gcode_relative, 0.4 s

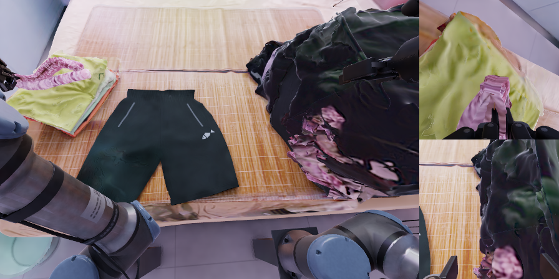R 373 -361 427, 49 1 -87, 0 -100 -1, 87. L 639 665 222, 54 22 -81, 76 30 58, 10. Camera 77 7 754, 45 -5 -89, -7 -100 2

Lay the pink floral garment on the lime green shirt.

T2 G91 G1 X-7.6 Y7.8 Z-15.4 A0.0 B0.0 C0.0 S0.2
